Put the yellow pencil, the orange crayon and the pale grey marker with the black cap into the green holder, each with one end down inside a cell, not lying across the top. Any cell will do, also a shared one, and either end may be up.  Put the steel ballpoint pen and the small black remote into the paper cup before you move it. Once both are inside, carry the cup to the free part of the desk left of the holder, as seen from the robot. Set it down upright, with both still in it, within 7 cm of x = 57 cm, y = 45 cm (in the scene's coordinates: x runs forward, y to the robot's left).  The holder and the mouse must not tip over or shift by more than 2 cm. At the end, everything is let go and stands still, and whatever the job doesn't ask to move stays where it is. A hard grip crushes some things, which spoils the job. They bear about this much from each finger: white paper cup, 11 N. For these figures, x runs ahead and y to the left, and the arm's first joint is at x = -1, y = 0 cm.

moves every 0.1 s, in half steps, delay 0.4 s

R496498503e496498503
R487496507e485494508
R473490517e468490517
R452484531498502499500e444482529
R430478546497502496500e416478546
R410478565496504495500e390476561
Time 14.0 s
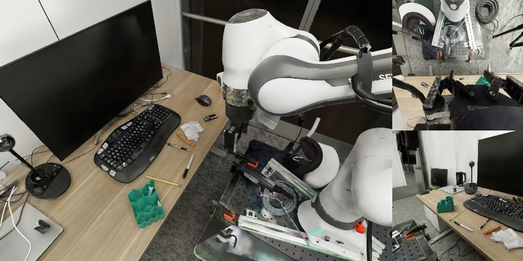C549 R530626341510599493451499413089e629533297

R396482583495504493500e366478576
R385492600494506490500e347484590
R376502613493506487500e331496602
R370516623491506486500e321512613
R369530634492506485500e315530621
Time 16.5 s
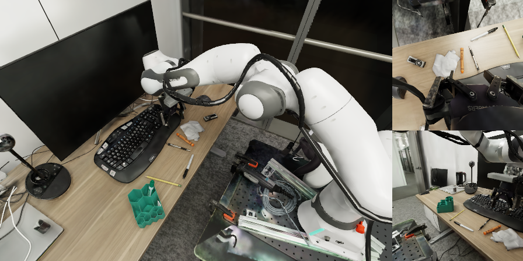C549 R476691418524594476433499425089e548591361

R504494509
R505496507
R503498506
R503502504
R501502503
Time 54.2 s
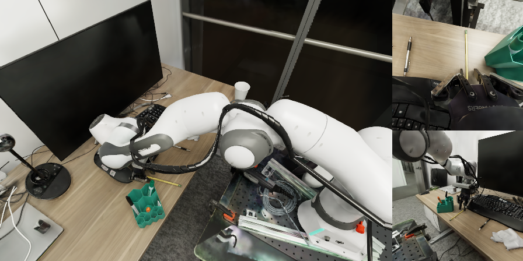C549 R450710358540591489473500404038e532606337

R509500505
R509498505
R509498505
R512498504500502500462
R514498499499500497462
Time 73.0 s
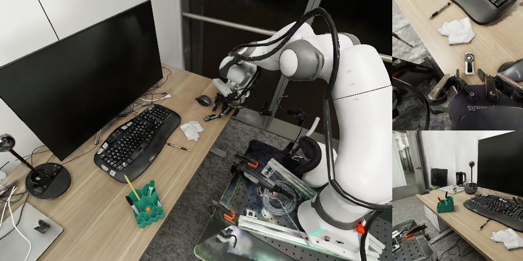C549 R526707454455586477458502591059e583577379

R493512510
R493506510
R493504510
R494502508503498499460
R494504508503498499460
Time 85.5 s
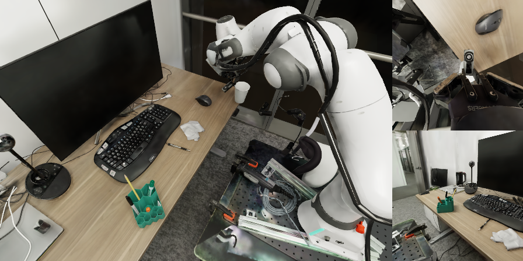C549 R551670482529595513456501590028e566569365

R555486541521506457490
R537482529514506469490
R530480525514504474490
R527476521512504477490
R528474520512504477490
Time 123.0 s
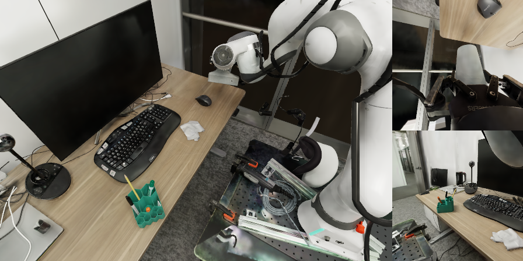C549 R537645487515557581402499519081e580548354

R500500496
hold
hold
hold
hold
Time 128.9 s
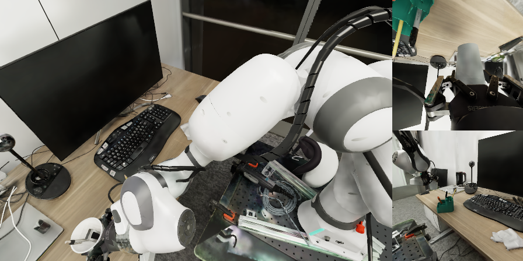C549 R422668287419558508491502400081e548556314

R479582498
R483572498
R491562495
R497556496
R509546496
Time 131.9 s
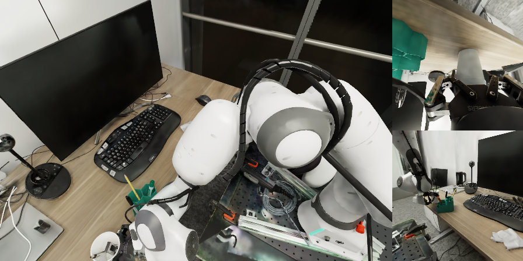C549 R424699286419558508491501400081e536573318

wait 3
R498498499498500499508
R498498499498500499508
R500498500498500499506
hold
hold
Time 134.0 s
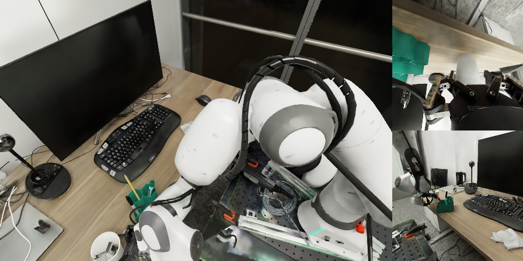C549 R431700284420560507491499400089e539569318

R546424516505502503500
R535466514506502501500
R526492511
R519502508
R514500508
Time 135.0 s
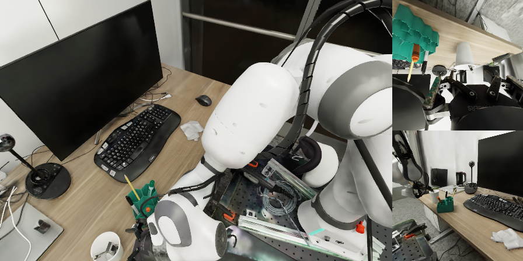C549 R441680283419558507491499400089e552553317

hold
hold
hold
hold
hold
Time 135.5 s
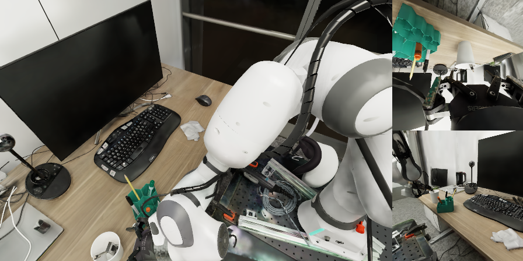C549 R442678284419557508490500400089e552552317

hold
hold
hold
hold
hold
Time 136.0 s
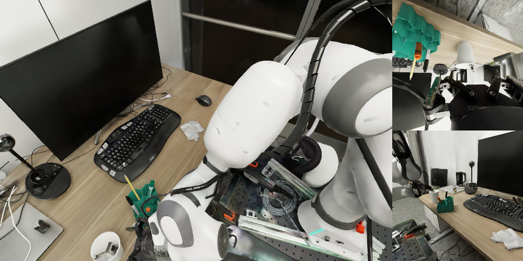C549 R442678284419557508490500400089e552552317

hold
hold
hold
hold
hold
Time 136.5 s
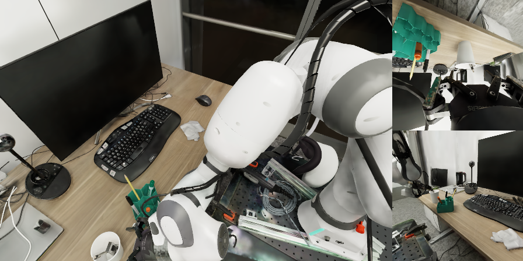C549 R442678284419557508490500400089e552552317

done
